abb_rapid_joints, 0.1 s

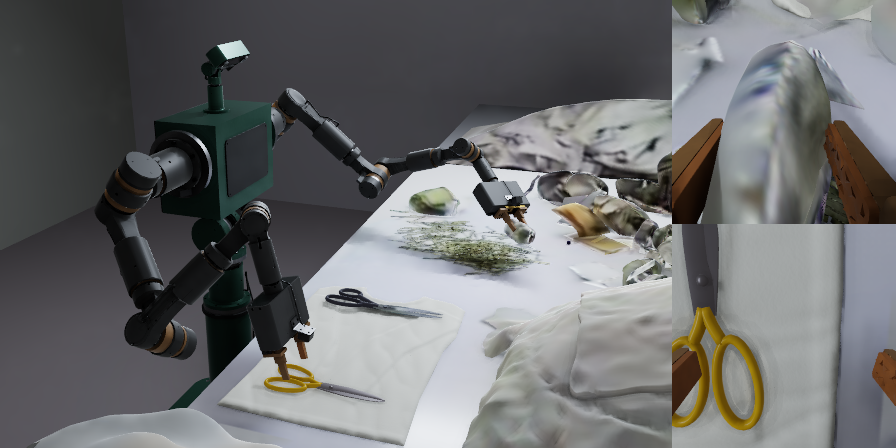R joints 143 -56 69 98 46 -120 -153, 458 -569 97, 26 -1 -97, -3 -100 0, 72. L joints -138 -83 110 -65 -52 59 28, 770 283 116, 58 -62 -52, -68 -73 11, 37. Camera 947 -1675 815, -32 88 -34, 94 34 0
T_ROB_R: MoveAbsJ [143.1,-55.8,69.0,97.9,46.3,-120.4,-153.4], vmax, fine, tool0;
T_ROB_R: g_MoveTo 71.8;
T_ROB_L: MoveAbsJ [-138.1,-82.7,110.0,-64.9,-51.8,58.9,27.6], vmax, fine, tool0;
T_ROB_L: g_MoveTo 36.8;

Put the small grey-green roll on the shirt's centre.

T_ROB_R: MoveAbsJ [143.3,-56.1,68.9,97.5,46.6,-120.6,-153.4], vmax, fine, tool0;
T_ROB_R: g_MoveTo 72.0;
T_ROB_L: MoveAbsJ [-137.9,-84.0,112.3,-73.8,-47.2,62.4,18.2], vmax, fine, tool0;
T_ROB_L: g_MoveTo 0.0;
